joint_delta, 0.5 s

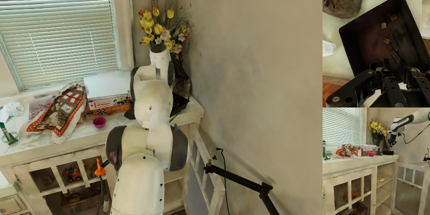R joints -43 44 5 -55 -11 124 -109, 646 -577 121, 25 -34 -90, -92 21 -33, 20. Camera -123 -2 718, 67 -46 -58, -57 -82 0

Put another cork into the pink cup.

R501498460446535602730499
